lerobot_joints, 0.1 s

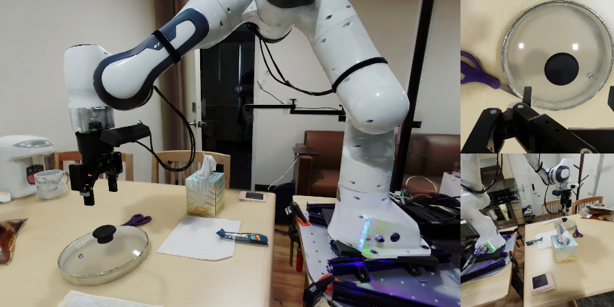R joints -16 31 30 -104 -20 131 24, 638 122 169, 1 0 -100, 0 100 0, 80. Camera 233 599 408, 17 -96 -23, -99 -17 1
{"j1.pos": -16.3, "j2.pos": 30.9, "j3.pos": 30.1, "j4.pos": -104.2, "j5.pos": -20.3, "j6.pos": 130.9, "j7.pos": 24.2, "grip.pos": 91}

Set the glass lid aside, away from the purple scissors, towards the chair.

{"j1.pos": -14.7, "j2.pos": 32.5, "j3.pos": 29.1, "j4.pos": -102.9, "j5.pos": -20.3, "j6.pos": 130.4, "j7.pos": 24.2, "grip.pos": 90}
